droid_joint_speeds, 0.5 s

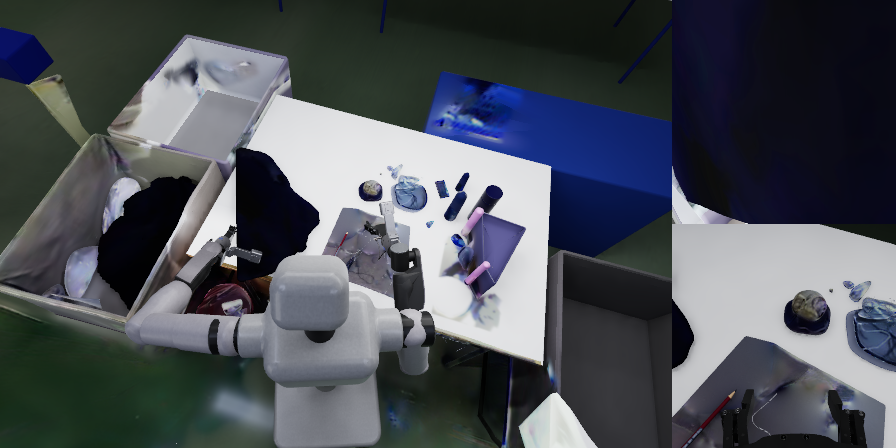R joints -9 12 3 -125 10 61 6, 466 -219 169, 80 13 -59, 14 -99 -2, 70. L joints -25 63 56 -87 38 9 -20, 518 361 33, 73 -4 -68, -62 40 -68, 0. Camera -184 -16 1363, 48 -3 -88, -4 -100 2

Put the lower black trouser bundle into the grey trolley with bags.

[0.00, 0.00, 0.00, 0.00, 0.00, 0.00, 0.00, 0.00, 0.00, 0.00, 0.00, 0.00, 0.00, 0.00, 0.00, 0.99]
